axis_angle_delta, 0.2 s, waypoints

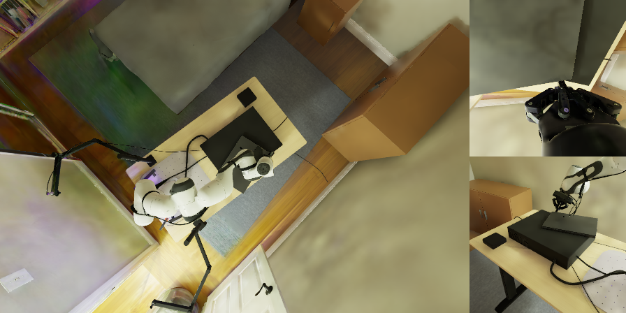R 224 757 28, -8 35 -94, -32 88 35, 0. Camera 194 489 1452, -8 6 -99, 60 80 0

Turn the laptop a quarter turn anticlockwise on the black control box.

position: -3.6 -0.5 -0.7; rotation: -0.48 0.22 0.85 4.8
